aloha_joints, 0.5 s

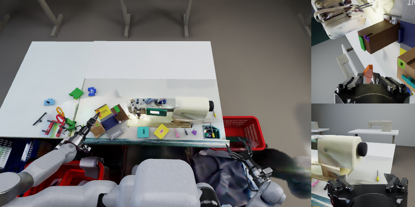R joints -107 68 100 117 37 -24 -66, 294 -447 188, 89 36 -29, 37 -93 -1, 88. L joints 60 35 20 -123 15 9 -39, 453 373 192, 89 -32 -33, -14 51 -85, 21. Camera 59 -20 1171, 43 3 -90, 2 -100 -2
[1.049, 0.608, 0.356, -2.145, 0.258, 0.157, -0.678, 0.24, -1.871, 1.191, 1.742, 2.048, 0.652, -0.417, -1.159, 1.00]

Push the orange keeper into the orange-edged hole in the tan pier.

[1.030, 0.366, 0.794, -2.101, 0.324, 0.116, -1.239, 0.00, -1.871, 1.191, 1.742, 2.048, 0.652, -0.417, -1.159, 1.00]
